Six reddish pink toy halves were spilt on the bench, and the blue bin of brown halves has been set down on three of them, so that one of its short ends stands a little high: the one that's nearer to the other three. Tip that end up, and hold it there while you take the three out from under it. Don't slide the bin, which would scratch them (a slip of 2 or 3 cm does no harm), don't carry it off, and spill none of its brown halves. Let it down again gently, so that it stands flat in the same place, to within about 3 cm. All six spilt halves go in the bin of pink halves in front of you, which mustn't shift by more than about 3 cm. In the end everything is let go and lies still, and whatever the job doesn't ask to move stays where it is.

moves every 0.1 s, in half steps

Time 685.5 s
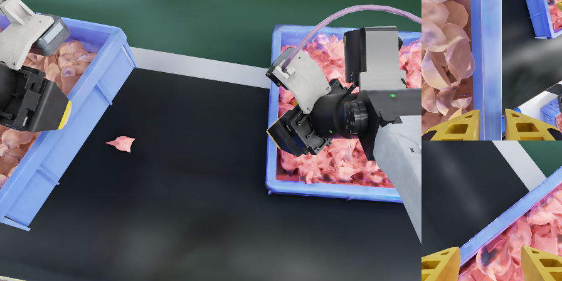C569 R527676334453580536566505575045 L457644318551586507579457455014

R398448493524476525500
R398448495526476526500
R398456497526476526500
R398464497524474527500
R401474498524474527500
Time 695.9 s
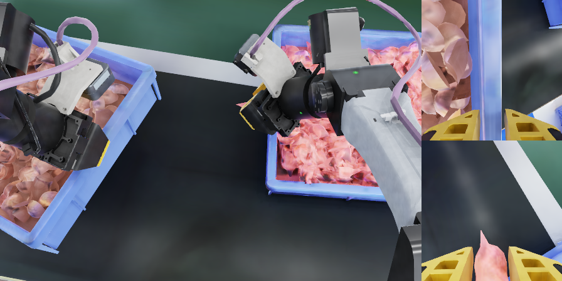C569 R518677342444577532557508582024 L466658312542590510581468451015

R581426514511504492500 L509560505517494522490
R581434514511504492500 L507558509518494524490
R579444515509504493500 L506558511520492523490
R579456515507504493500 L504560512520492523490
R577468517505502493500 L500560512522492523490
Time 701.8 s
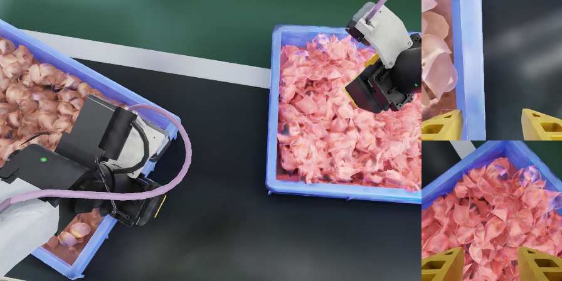C569 R555667347457582538567501574039 L477685307528594521583487446042

L459500524512490525500
L460490520510490525500
L464464517507492523500
L466438515507492521500
L468414515507492519500
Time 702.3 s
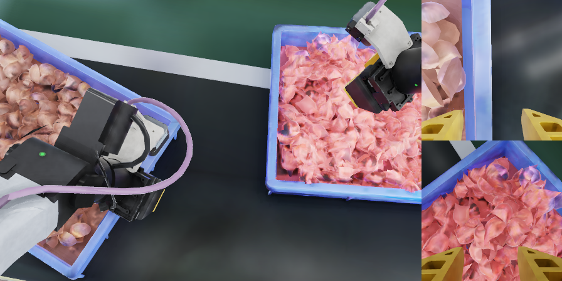C569 R555667347457582538567501574039 L477681309526594523584490447042

L467406511507492519500
L462422502505492519500
L459440496505492521500
L459462494503492522500
L461472496505492521500
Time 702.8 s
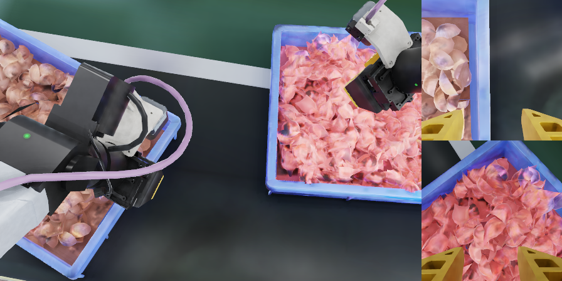C569 R555667347457582538567501574039 L477672309525594523585490447042

L464476501507494519500
L464476505509494519500
L467474507509494517500
L467474509509494517500
L469476509510494515500
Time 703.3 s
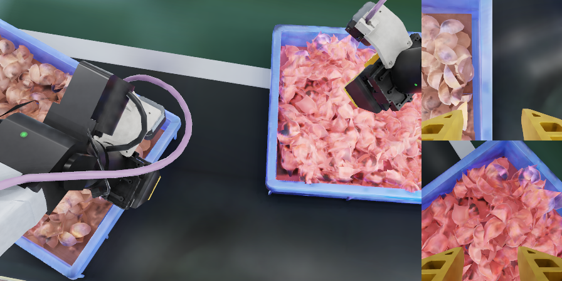C569 R555667347457582538567501574039 L475670309522595523585493448042

L473486508508494513500
L479496505504496512500
L486502504501498508500
L493502505
L496504503
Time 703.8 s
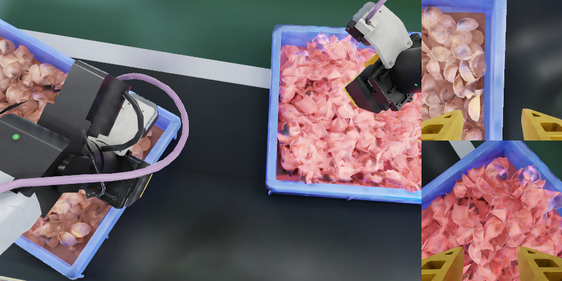C569 R555667347457582538567501574039 L473668309517595526586498450042

L500502502
L502504502
L502504502
hold
hold
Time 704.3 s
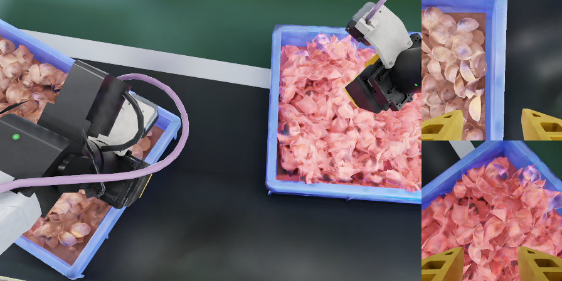C569 R555667347457582538567501574039 L473668309517595526586499449042

hold
hold
hold
hold
hold
hold
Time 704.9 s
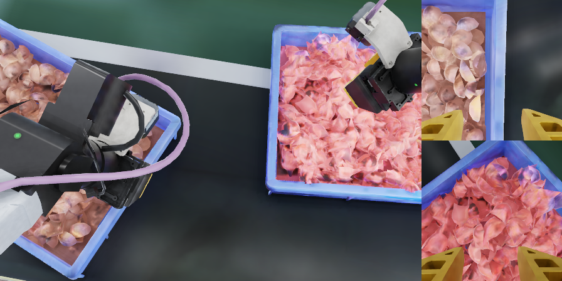C569 R555667347457582538567501574039 L473669309517595526586499449042

hold
hold
hold
hold
hold
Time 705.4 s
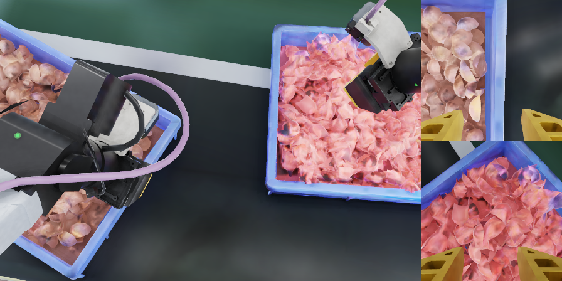C569 R555667347457582538567501574039 L472669309517595526586499449042

hold
hold
hold
hold
hold
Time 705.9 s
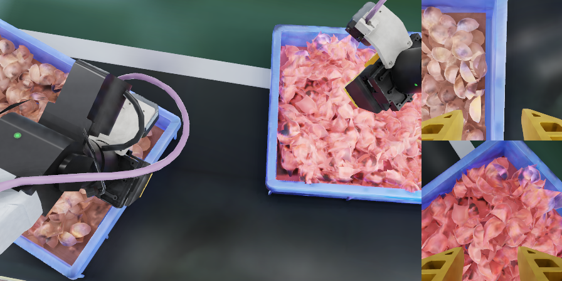C569 R555667347457582538567501574039 L473669310517595526586499449042

done
